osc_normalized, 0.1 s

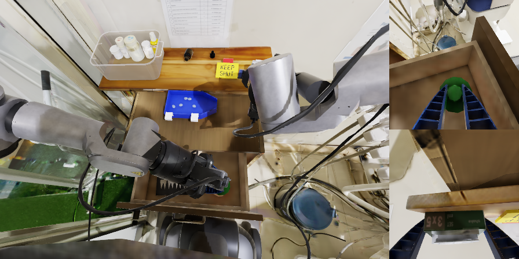R 525 -149 18, 74 -14 -66, 19 98 0, 83. L 186 -34 -84, -16 -69 -70, -97 23 -1, 24. Camera 135 -10 444, 39 13 -91, 10 -99 -9

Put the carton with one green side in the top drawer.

[-0.020, 0.047, 0.130, 0.033, 0.029, -0.017, -0.57, 0.000, 0.000, 0.000, 0.000, 0.000, 0.000, 1.00]
